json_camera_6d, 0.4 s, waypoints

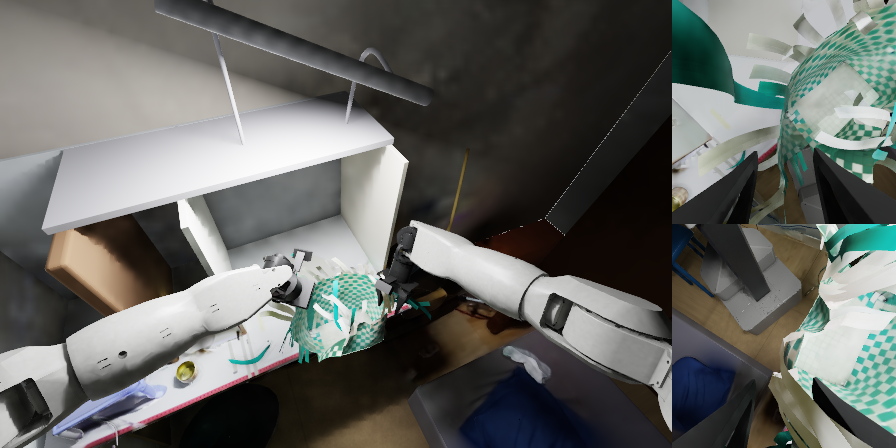R 148 233 851, -25 93 26, -79 -35 51, 48. L -97 193 794, 12 44 89, 95 19 -23, 48. Base. Camera 958, 0 -67 -74
{"right": {"position": [0.148, 0.233, 0.851], "rotation": [-0.565, 0.075, -0.822, -0.786, -0.352, 0.508], "gripper": 0.048}, "left": {"position": [-0.097, 0.193, 0.794], "rotation": [0.270, -0.879, 0.392, 0.955, 0.193, -0.226], "gripper": 0.048}, "base": [0.000, 0.000, 0.000]}

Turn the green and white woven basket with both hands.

{"right": {"position": [0.148, 0.239, 0.864], "rotation": [-0.559, 0.085, -0.825, -0.790, -0.357, 0.499], "gripper": 0.048}, "left": {"position": [-0.100, 0.221, 0.811], "rotation": [0.278, -0.868, 0.411, 0.953, 0.198, -0.228], "gripper": 0.049}, "base": [0.000, 0.000, 0.000]}
